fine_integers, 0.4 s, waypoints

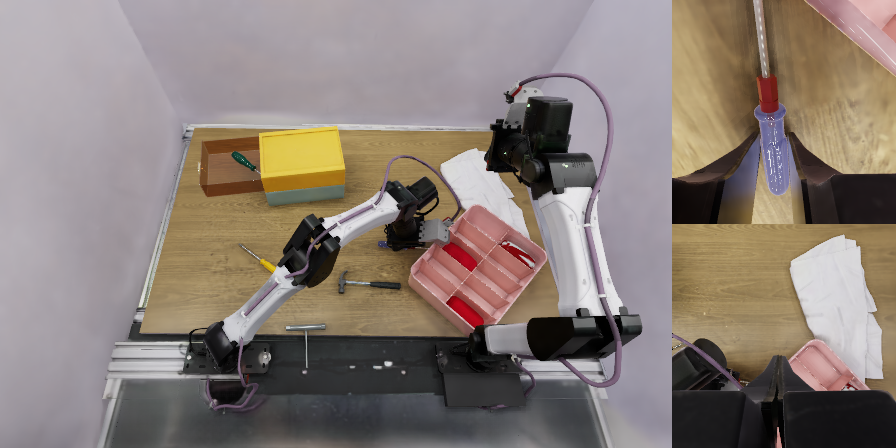R 368 -289 340, 81 3 -58, 4 -100 0, 0. L 307 -138 16, -7 -34 -94, -98 19 1, 20. Camera -156 50 961, 49 -1 -87, 0 -100 1
36766,-28947,34017,-27780,-551,-14306,0,30738,-13839,1632,18152,-21940,3158,1961

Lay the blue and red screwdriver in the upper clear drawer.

36779,-28956,33915,-27786,-537,-14409,0,31902,-12594,4838,18325,-21996,3382,37
